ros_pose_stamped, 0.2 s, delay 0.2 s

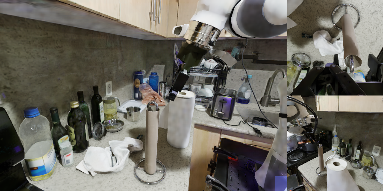R 372 130 343, 32 5 -95, -31 95 -6, 54. Camera 221 561 486, 49 -81 -32, -85 -53 2
pose: {position: {x: 0.3720, y: 0.1301, z: 0.3432}, orientation: {x: -0.159, y: 0.973, z: -0.003, w: 0.165}}
gripper: {position: 0.0541}

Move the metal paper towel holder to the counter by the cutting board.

pose: {position: {x: 0.3919, y: 0.1398, z: 0.3499}, orientation: {x: -0.170, y: 0.965, z: 0.027, w: 0.198}}
gripper: {position: 0.0544}
